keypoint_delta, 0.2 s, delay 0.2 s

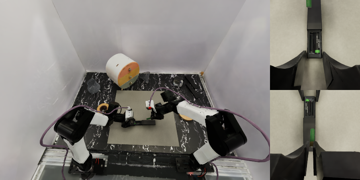R 91 739 351, -76 66 0, -2 -1 100, 9. L -32 794 340, 91 41 2, 1 1 -100, 33. Camera 817, -2 78 62, 100 3 0

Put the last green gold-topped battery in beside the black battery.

R464526495477467510478468492 L500500500500500515500500484
